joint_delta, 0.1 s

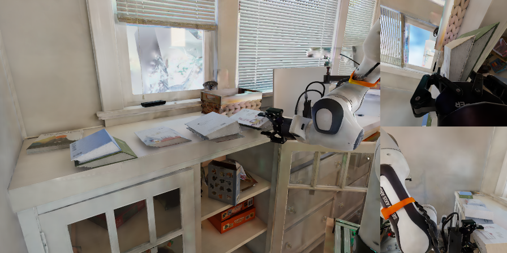R joints -5 -18 -54 -160 133 124 85, 392 -346 30, 95 -32 -5, -13 -24 -96, 82. Camera 127 547 277, 55 -79 -27, -82 -57 -3

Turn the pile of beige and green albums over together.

R504518496506506489495461
